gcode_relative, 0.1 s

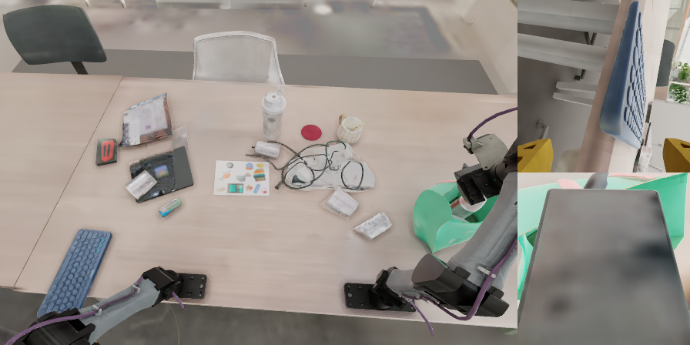R 199 -472 363, 31 -41 -85, 22 -84 49, 82. L -137 560 18, 69 63 -35, 25 24 94, 59. Camera -139 36 912, 53 3 -85, 6 -100 0

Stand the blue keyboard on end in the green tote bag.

T1 G91 G1 X-3.7 Y-5.1 Z0.8 A-0.6 B0.4 C0.1 S57.8
T2 G91 G1 X0.0 Y0.0 Z0.0 A0.0 B0.0 C0.0 S60.4
